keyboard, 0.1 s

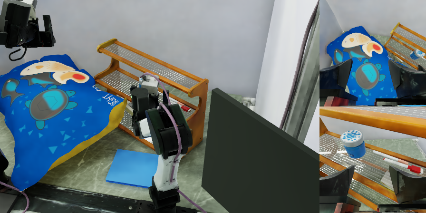R -21 833 1119, 25 7 97, 97 0 -25, 88. L -410 574 1117, 10 30 95, 99 -5 -8, 88. Camera 1030, 0 61 79, 100 0 0

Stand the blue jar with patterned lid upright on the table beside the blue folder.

R> a2 f5 w12 i1 e1
